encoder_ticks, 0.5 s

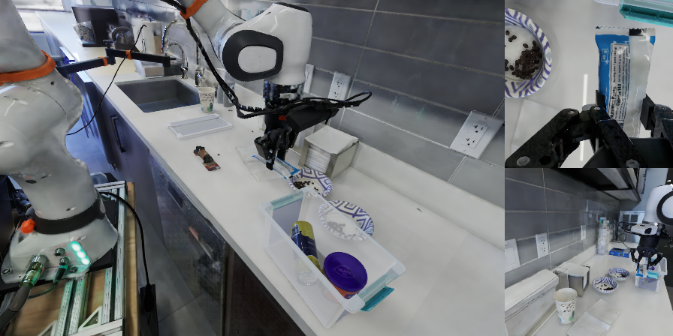R joints -10 -8 5 -141 3 137 -117, 478 -42 165, 7 1 -100, -94 -33 -7, 36. Camera 188 -511 514, 36 74 -56, 92 -38 9
1931,1956,2103,440,2086,3612,712,36

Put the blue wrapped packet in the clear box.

1880,1998,2034,497,2086,3598,624,0
